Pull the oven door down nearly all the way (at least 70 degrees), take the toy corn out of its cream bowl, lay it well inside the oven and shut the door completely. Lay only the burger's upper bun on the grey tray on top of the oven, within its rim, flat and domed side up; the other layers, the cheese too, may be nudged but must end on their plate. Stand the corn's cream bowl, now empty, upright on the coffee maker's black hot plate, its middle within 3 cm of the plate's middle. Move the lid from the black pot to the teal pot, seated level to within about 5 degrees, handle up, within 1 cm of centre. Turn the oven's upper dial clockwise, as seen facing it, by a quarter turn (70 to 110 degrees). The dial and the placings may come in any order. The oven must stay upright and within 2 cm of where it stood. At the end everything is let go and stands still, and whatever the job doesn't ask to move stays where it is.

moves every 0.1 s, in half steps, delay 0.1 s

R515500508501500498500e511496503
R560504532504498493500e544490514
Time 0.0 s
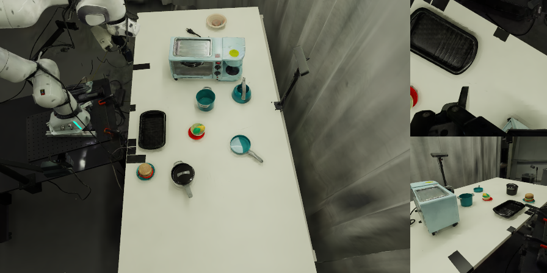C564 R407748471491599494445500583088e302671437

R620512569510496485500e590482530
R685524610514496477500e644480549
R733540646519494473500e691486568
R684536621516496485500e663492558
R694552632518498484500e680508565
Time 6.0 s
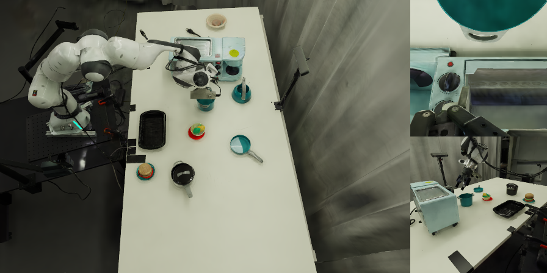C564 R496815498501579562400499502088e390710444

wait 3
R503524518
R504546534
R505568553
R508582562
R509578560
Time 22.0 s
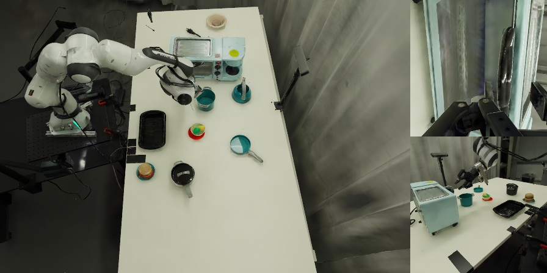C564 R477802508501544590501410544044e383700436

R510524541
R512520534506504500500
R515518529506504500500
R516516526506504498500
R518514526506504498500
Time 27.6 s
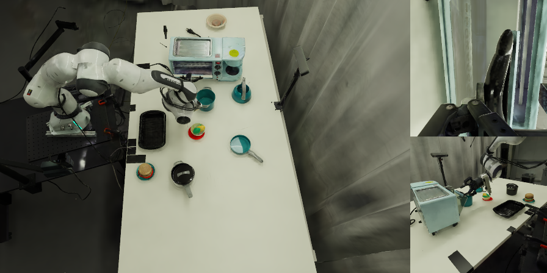C564 R478814499505529596503404529060e390711429

R505570482469506501500
R506572484471506500500
R507564488473506500500
R507556489477506501500
R508546493479504500506
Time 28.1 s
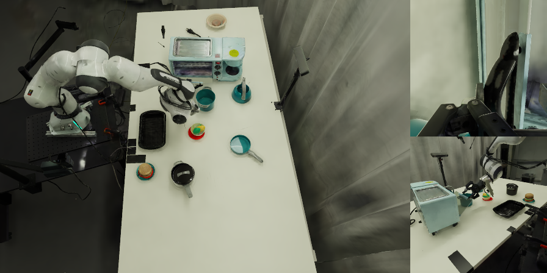C564 R477825495510543590506410542060e389710431

R512538497481502499506
R512530497483500499500
R512524499485500498500
R512516490489498499500
R512510484491498498500
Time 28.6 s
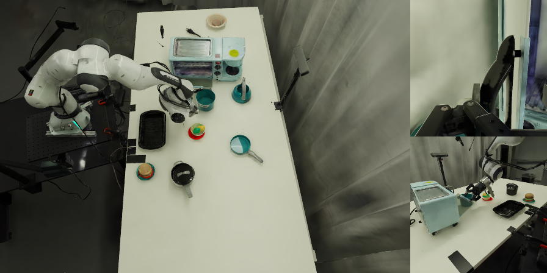C564 R477830493511549587507413548067e390710432

R510506470492498500500
R507502460494498500500
R509478460491502505500
R510454462492508509500
R512448471486518517493
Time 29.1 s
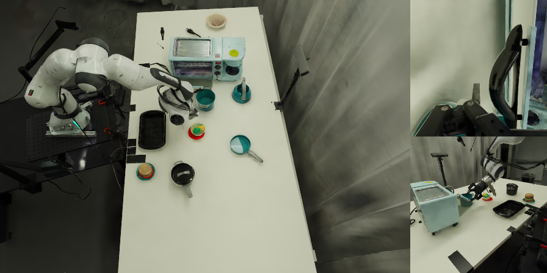C564 R479828486514551585509414551067e388707432

R513452481482528524493
R515466487479534527491
R517478495476538530500
R520484498476540530493
R523486499476542530500
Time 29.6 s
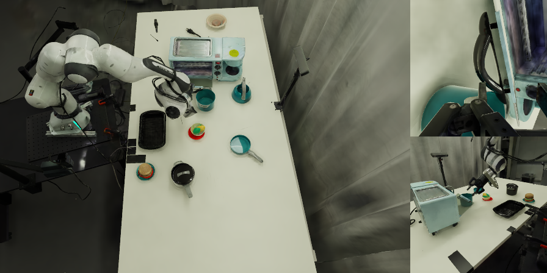C564 R481820482521562576533423554056e382699435

R519492501482530522500
R513498502487518512500
R511504501492508507500
R510510497493504504500
R512512499495502504500
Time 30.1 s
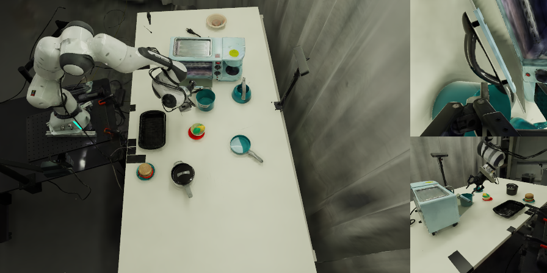C564 R482818482525568569546429554052e379695440

R513512502494502502500
R512510507
R512508507
R511506507
R511506503
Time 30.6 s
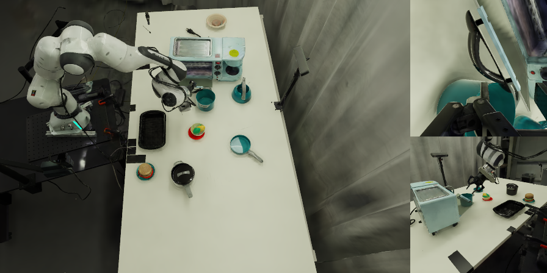C564 R482818482524570567547431555052e379695440

R511506501
R508506500
R506504498
R504502499
hold
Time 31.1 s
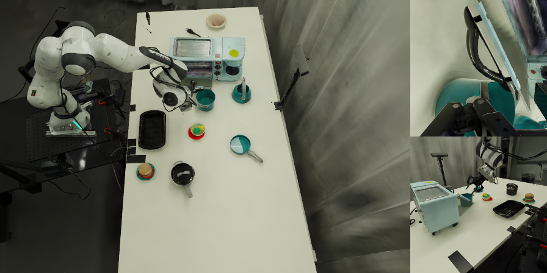C564 R484819482525570567547431555052e380696441

hold
hold
hold
hold
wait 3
R496498501
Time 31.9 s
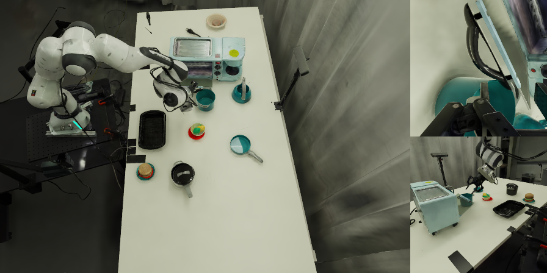C564 R484819482525570567547431555052e380696441

R496498501
R504492499495512510500
R510486497489524518500
R517480495482534524494
R521474500478540525494
R521472500478542525493
R521474500479544527500
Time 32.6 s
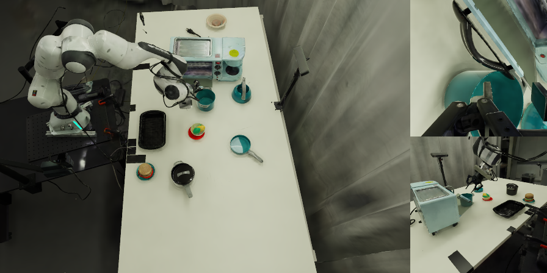C564 R487817481526579556565443551046e379695445

R520476496479544527495
R523480493477546528500
R525482495477546528495
R526484496479546527500
R527488500479546527500
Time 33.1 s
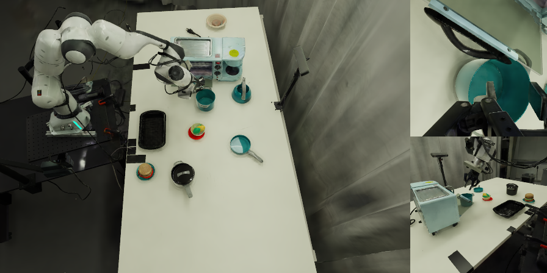C564 R491814480523590537585463537038e377694453

R528494502481544528500
R532500503479544529496
R537504504479544529500
R538506503479544529494
R540508507477544530500
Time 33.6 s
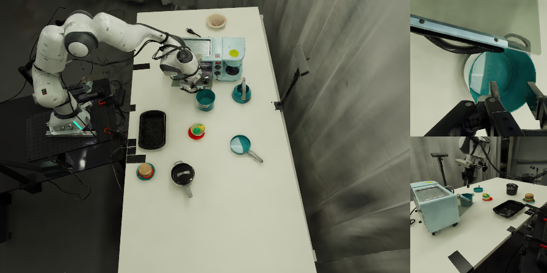C564 R495812480515597520597482514033e378698461

R540508507479540527495
R538506508480536525500
R536506508482530522500
R533506507483528520500
R531504507483528520500
